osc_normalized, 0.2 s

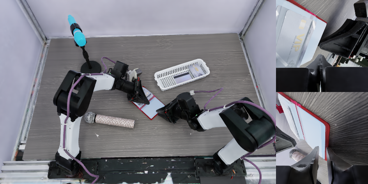R 255 -73 16, 54 50 -67, -49 -46 -74, 13. L 299 -11 42, -11 -85 -52, 2 -53 85, 0. Camera -166 14 960, 49 2 -87, -1 -100 -2

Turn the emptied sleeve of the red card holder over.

[0.000, 0.000, 0.000, 0.000, 0.000, 0.000, 0.71, 0.081, 0.114, -0.005, 0.061, -0.004, -0.006, 1.00]
